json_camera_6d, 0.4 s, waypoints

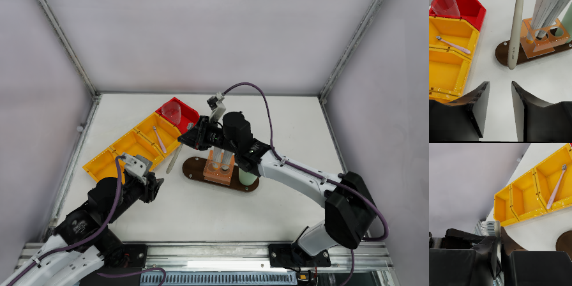R -101 -17 725, -87 -30 38, 41 -2 91, 5. L -183 108 733, 48 -50 72, 86 45 -26, 32. Camera 862, 3 -55 -83
{"right": {"position": [-0.101, -0.017, 0.725], "rotation": [0.266, -0.954, -0.140, 0.408, -0.021, 0.913], "gripper": 0.005}, "left": {"position": [-0.183, 0.108, 0.733], "rotation": [0.189, -0.743, -0.642, 0.855, 0.446, -0.265], "gripper": 0.032}}

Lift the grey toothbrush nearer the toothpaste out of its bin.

{"right": {"position": [-0.080, -0.004, 0.707], "rotation": [0.244, -0.900, -0.362, 0.693, -0.100, 0.714], "gripper": 0.000}, "left": {"position": [-0.195, 0.056, 0.776], "rotation": [0.149, -0.889, -0.434, 0.975, 0.206, -0.087], "gripper": 0.032}}
